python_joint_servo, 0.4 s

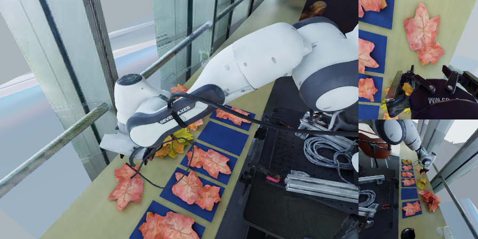R joints 30 70 -13 -58 20 133 87, 724 309 38, 7 9 -99, 96 27 9, 90. Camera 345 637 682, 37 -64 -68, -87 -50 0
arm.servo_j([0.529, 1.225, -0.233, -1.014, 0.354, 2.318, 1.523])
arm.gripper.move(0.090)

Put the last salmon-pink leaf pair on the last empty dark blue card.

arm.servo_j([0.517, 1.308, -0.229, -0.917, 0.354, 2.333, 1.533])
